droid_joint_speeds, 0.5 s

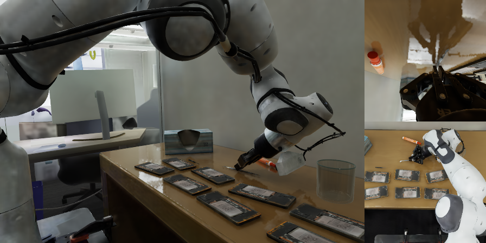R joints -40 59 40 -86 15 119 -117, 666 60 18, -8 76 -65, -99 -10 1, 11. Camera 41 -493 272, 57 81 -11, 82 -58 -4

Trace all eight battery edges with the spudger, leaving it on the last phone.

[-0.05, -0.05, 0.00, 0.05, -0.01, -0.11, 0.00, 0.67]
